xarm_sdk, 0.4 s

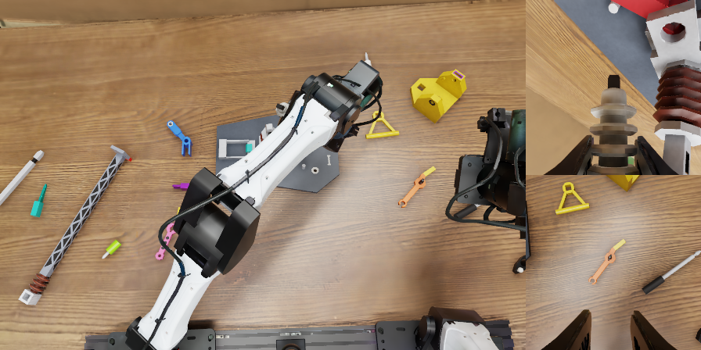R 248 -283 239, 45 -5 -89, -14 -99 -1, 27. L 425 -9 123, 48 36 -80, -83 49 -28, 28. Camera 34 27 900, 33 2 -94, -4 -100 -4
right.set_servo_cartesian([248.5, -282.6, 238.6, -179.4, -26.7, -8.2])
right.set_gripper_position(243)
left.set_servo_cartesian([424.6, -8.7, 123.0, -160.8, 32.1, -110.3])
left.set_gripper_position(254)

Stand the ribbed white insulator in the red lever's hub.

right.set_servo_cartesian([248.6, -282.7, 238.7, -179.4, -26.7, -8.2])
right.set_gripper_position(239)
left.set_servo_cartesian([397.6, -14.8, 121.9, -175.8, 43.7, -133.7])
left.set_gripper_position(0)
